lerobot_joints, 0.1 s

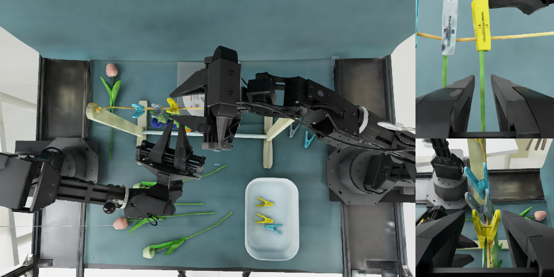R joints -19 1 -21 24 46 -26, 115 52 475, 2 92 -39, 100 -2 0, 33. L joints -13 12 23 119 108 -124, 89 69 378, 81 -20 55, -26 -96 4, 14. Camera 7 -20 975, 10 4 -99, 1 -100 -3
{"right_j1.pos": -19.1, "right_j2.pos": 1.0, "right_j3.pos": -20.6, "right_j4.pos": 24.3, "right_j5.pos": 45.8, "right_j6.pos": -26.0, "right_grip.pos": 52, "left_j1.pos": -12.9, "left_j2.pos": 11.7, "left_j3.pos": 23.0, "left_j4.pos": 118.8, "left_j5.pos": 107.5, "left_j6.pos": -123.7, "left_grip.pos": 22}

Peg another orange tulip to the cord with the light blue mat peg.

{"right_j1.pos": -23.9, "right_j2.pos": -3.0, "right_j3.pos": -20.2, "right_j4.pos": 22.1, "right_j5.pos": 52.0, "right_j6.pos": -15.2, "right_grip.pos": 59, "left_j1.pos": -23.9, "left_j2.pos": 10.0, "left_j3.pos": 21.9, "left_j4.pos": 108.0, "left_j5.pos": 106.4, "left_j6.pos": -113.6, "left_grip.pos": 34}
